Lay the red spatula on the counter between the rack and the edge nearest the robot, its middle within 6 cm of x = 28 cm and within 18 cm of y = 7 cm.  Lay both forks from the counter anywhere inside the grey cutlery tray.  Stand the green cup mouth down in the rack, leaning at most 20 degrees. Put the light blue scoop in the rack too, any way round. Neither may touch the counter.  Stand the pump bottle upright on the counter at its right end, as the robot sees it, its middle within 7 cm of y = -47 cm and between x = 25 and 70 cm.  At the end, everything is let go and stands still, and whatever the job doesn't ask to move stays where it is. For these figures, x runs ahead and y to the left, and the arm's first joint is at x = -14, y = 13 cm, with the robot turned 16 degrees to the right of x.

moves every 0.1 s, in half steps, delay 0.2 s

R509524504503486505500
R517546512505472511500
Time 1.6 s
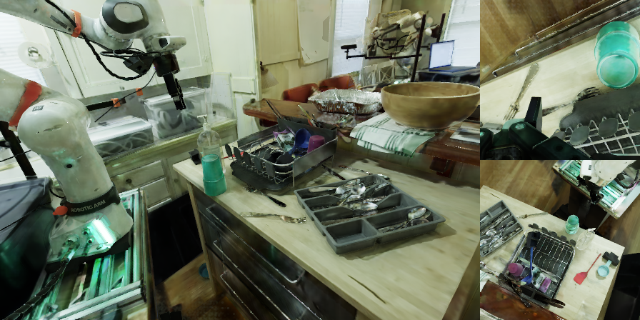C525 R449541443518597481484522596085e344459381

R526568516508458516500
R528580520512452519500
R527584522512450521500
R525584523512450521500
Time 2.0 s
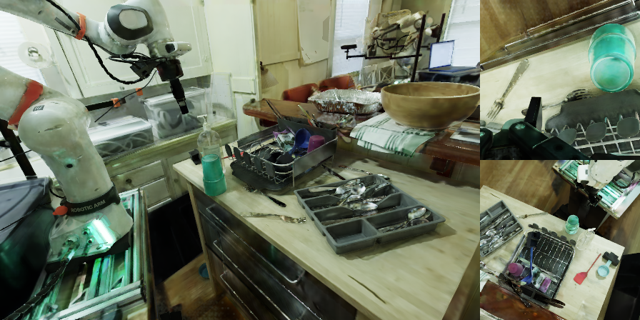C525 R452546444517597485471520594085e348457381

R523580524513450522500
R524576526513450522500
R522572527513450522500
R521568525512450521500
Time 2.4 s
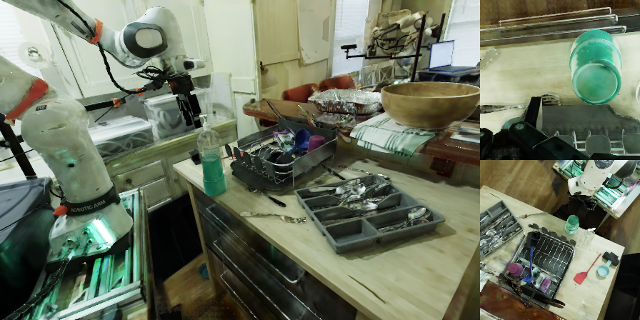C525 R456558446510599493447512584085e359452383

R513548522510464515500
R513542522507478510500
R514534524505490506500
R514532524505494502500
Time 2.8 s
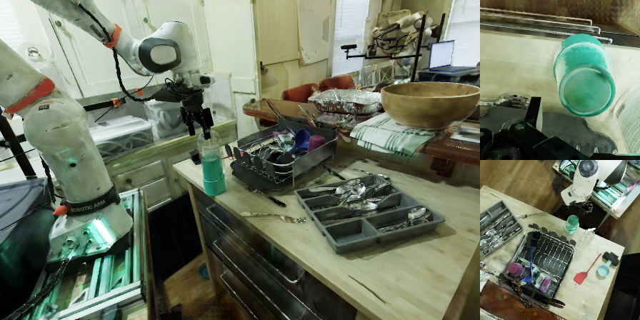C525 R458567447502600497431503572085e371448385

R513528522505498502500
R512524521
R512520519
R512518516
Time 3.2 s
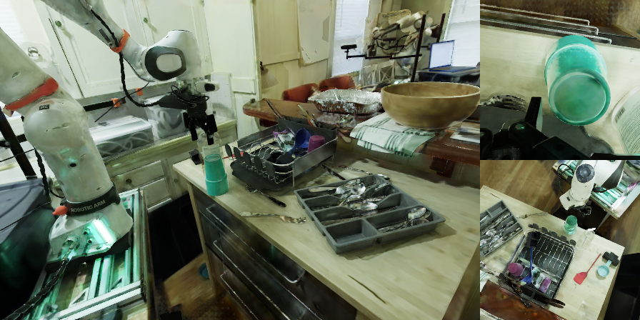C525 R460573449501600498428502569085e377446389

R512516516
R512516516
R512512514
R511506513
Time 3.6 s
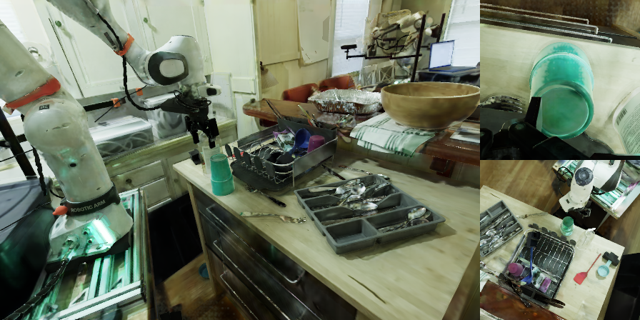C525 R461576449500600498428501569085e380446391

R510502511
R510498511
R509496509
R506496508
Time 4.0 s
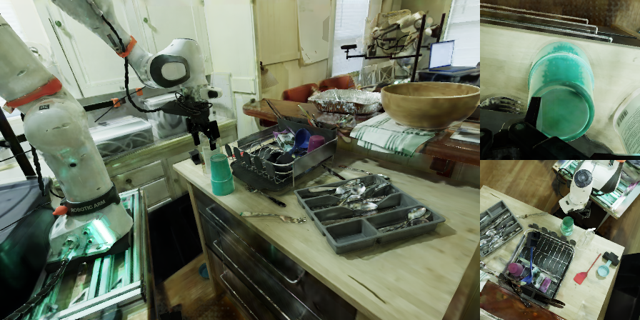C525 R461578450500600499428501569085e382446392

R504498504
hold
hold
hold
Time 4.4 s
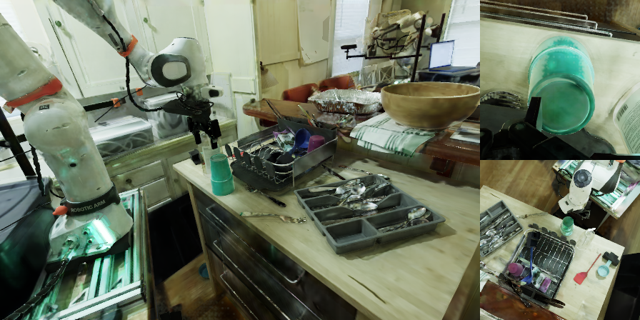C525 R462577451500600500428500569085e383446392

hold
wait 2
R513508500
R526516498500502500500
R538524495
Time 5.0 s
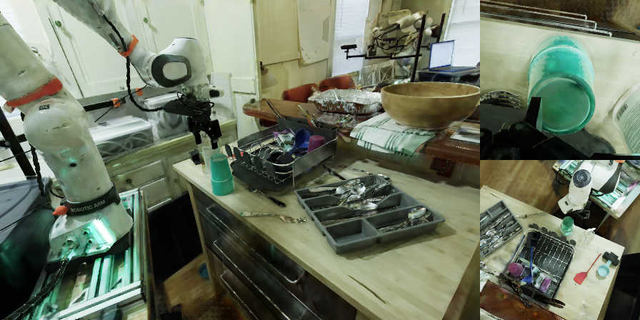C525 R462577451500600500428500569085e383445392

R547528492498504501500
R547538490
R544546489496504500500
R532552488
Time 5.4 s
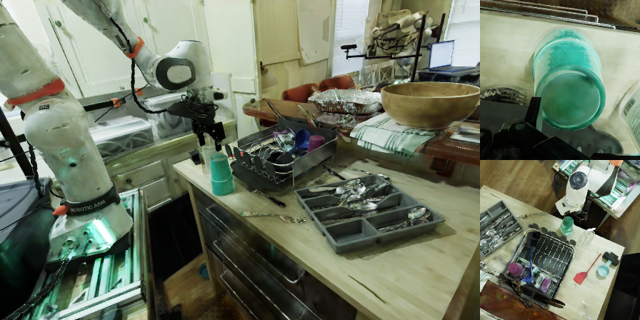C525 R466580451500600501429499570085e388445394

R523552488
R516548488
R513532489
R511526490
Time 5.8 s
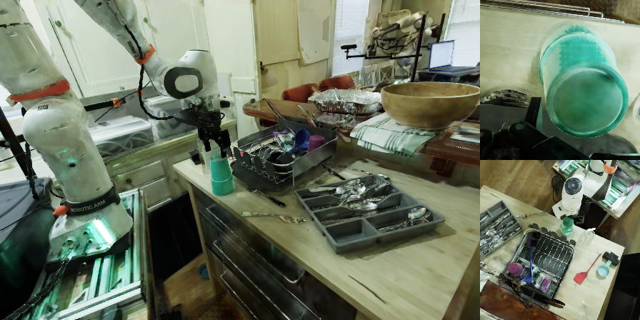C525 R469587451499600502430498571085e395446398

R511520490
R511518490
R510520488
R510520488
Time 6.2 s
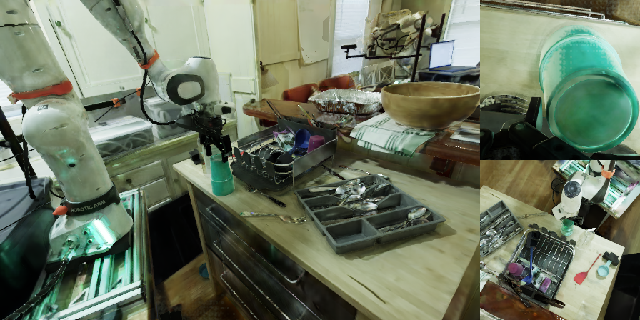C525 R469591451499600501430498571085e400446401

R508522489
R508516489
R506510490
R506506490
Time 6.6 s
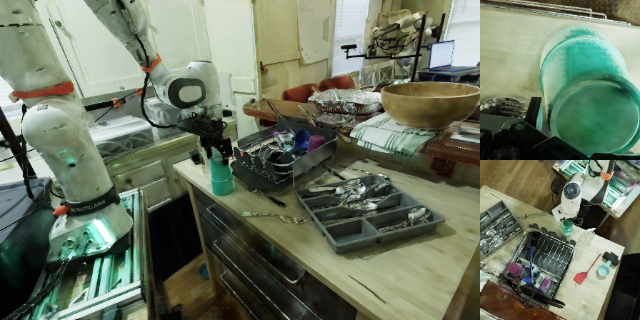C525 R470594451499600501429498571085e402447402

R508502489
R505500493
R503500496
hold
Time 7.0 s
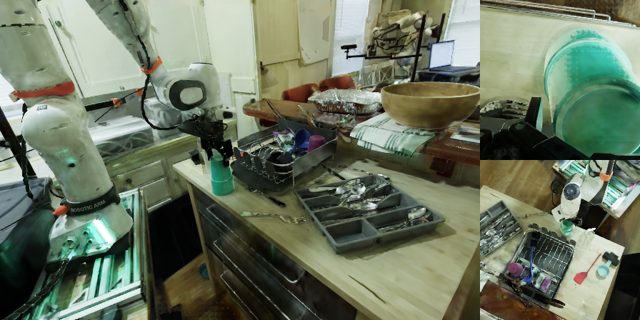C525 R470595450499600500430500571085e403447402

hold
hold
hold
R500500500502500499460
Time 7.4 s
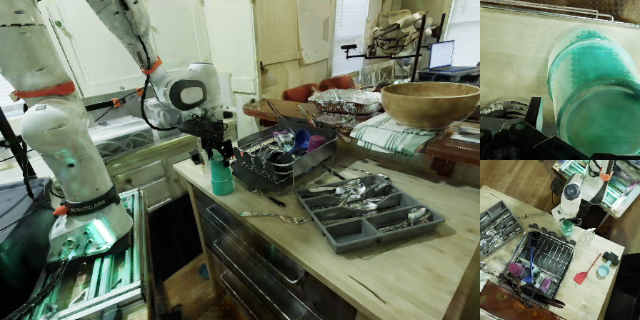C525 R471595450500600499430500571085e403447402

R500500500502500499460
R499500498501500502460
R497500499501500502460
R497500499501500502460
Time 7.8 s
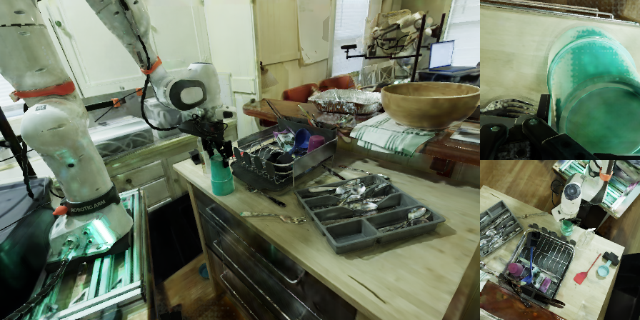C525 R471595450500600500430501571070e403447402

R497500499501500502460
R497500499501500502460
hold
hold
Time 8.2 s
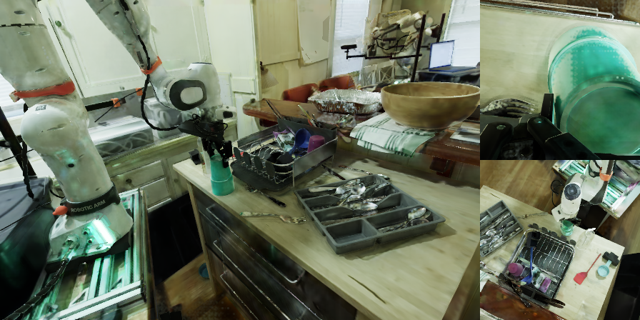C525 R471595450500600500430501571068e403447402

hold
hold
R497462499
R497422499
R497384499
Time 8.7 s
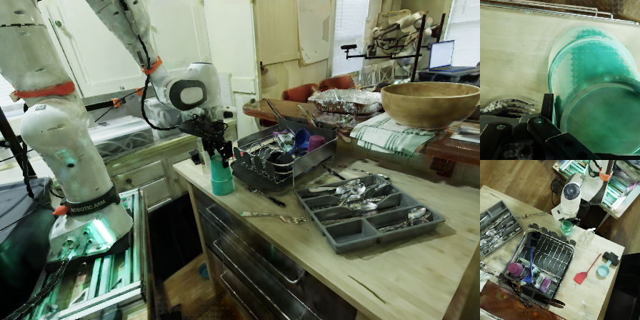C525 R471595450500600500430500572068e402447402

R500354500
R498342501
R495342498
R495346498
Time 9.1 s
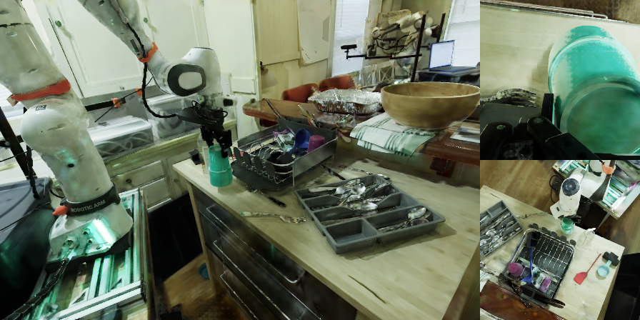C525 R471582450498600500430499572068e394446398

R496352500
R511364517
R528376533501502497490
R546414553500504500490
